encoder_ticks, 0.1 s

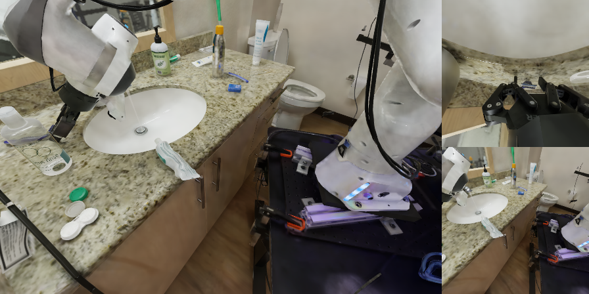R joints -26 53 36 -95 49 178 -93, 797 47 14, 61 38 -70, -52 85 1, 57. Camera 301 339 355, 9 -70 -71, -98 -17 5
1754,2649,2459,966,2610,4077,988,57

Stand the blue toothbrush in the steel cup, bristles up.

1752,2642,2460,962,2610,4074,989,56
